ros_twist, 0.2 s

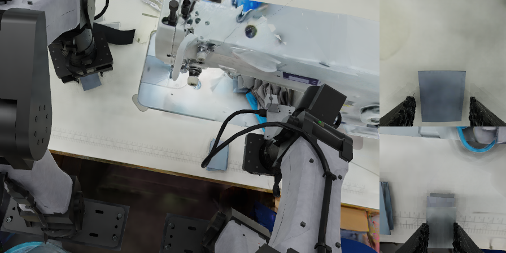R 168 -190 41, 12 2 -99, 5 -100 -2, 24. L 282 172 16, 0 0 -100, 50 -87 0, 48. Camera -3 -2 708, 30 -7 -95, 17 -98 12

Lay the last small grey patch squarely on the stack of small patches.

right_twist: {linear: {x: 0.002, y: 0.011, z: -0.026}, angular: {x: 0.02, y: 0.02, z: -0.05}}
right_gripper: {position: 0.021}
left_twist: {linear: {x: 0.000, y: 0.000, z: -0.008}, angular: {x: 0.00, y: 0.00, z: 0.00}}
left_gripper: {position: 0.049}
